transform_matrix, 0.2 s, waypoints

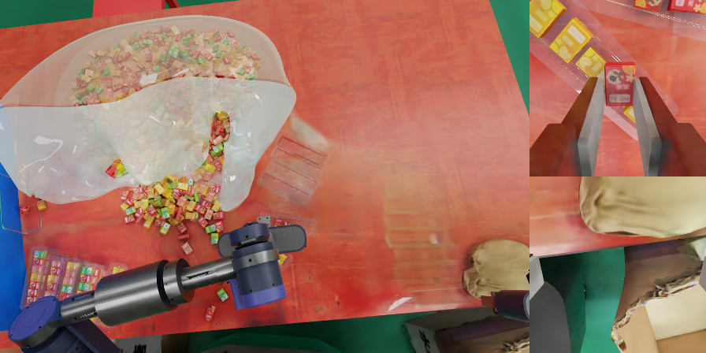R 415 -468 107, 2 0 -100, 2 -100 0, 90. L 498 6 49, 5 -4 -100, 16 -99 5, 16. Camera 416 -41 853, 29 8 -95, 6 -100 -7
right matrix: 1.000 0.023 0.020 0.415 0.024 -1.000 -0.003 -0.468 0.020 0.004 -1.000 0.107; gripper: 0.090
left matrix: 0.985 0.163 0.052 0.498 0.166 -0.985 -0.042 0.006 0.045 0.050 -0.998 0.049; gripper: 0.016

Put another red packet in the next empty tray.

right matrix: 1.000 0.024 0.020 0.414 0.024 -1.000 -0.004 -0.467 0.020 0.004 -1.000 0.105
left matrix: 0.996 -0.036 0.082 0.535 -0.031 -0.997 -0.072 -0.037 0.085 0.069 -0.994 0.044; gripper: 0.011
